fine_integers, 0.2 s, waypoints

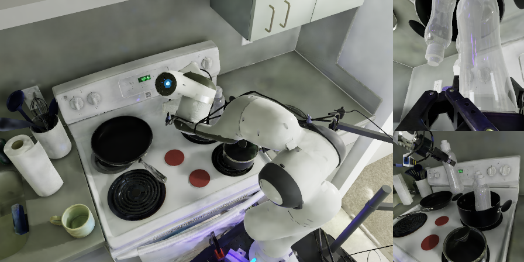R 582 -77 305, 44 -59 -68, 77 63 -5, 66. Camera -173 477 1147, 51 -39 -76, -61 -79 0
58228,-7749,30522,9865,21534,-4995,6571

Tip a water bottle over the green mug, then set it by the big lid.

58775,-3931,31247,8294,22363,-5650,2652
